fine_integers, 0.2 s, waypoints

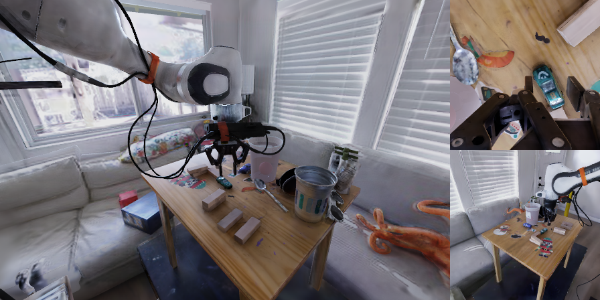R 566 -16 66, 1 0 -100, -80 60 -1, 42. Camera 201 -384 356, 64 66 -38, 71 -70 -2
56571,-1641,6628,-13951,28036,-30,4192

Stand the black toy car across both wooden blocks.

57269,529,6537,-19021,24978,-45,4205
